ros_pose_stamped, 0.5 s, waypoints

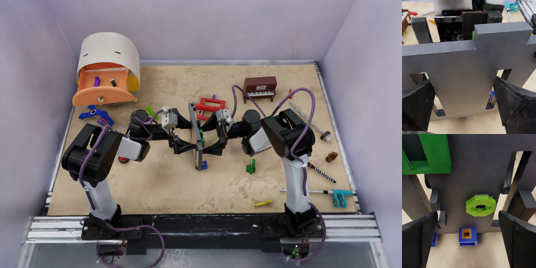R 302 4 85, -17 99 2, 99 17 -1, 84. L 298 31 129, 7 -100 -3, -100 -7 3, 77. Camera -162 13 966, 49 -1 -87, -1 -100 0
right_pose: {position: {x: 0.3022, y: 0.0045, z: 0.0849}, orientation: {x: -0.456, y: -0.533, z: -0.457, w: 0.547}}
right_gripper: {position: 0.0839}
left_pose: {position: {x: 0.2985, y: 0.0312, z: 0.1292}, orientation: {x: 0.532, y: -0.481, z: 0.503, w: 0.483}}
left_gripper: {position: 0.0774}

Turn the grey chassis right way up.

right_pose: {position: {x: 0.3002, y: 0.0065, z: 0.0869}, orientation: {x: -0.454, y: -0.533, z: -0.459, w: 0.547}}
right_gripper: {position: 0.0837}
left_pose: {position: {x: 0.2991, y: 0.0312, z: 0.1293}, orientation: {x: 0.533, y: -0.482, z: 0.502, w: 0.481}}
left_gripper: {position: 0.0676}
